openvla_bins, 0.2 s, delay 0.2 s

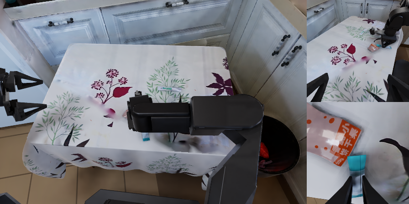R -35 99 722, 3 52 85, 98 -17 7, 15. L -357 -26 600, 85 -11 52, 40 77 -49, 99. Base. Camera 677, -4 -53 -85

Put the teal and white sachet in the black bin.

127 120 112 130 128 124 0 128 128 128 128 128 128 253 128 128 128
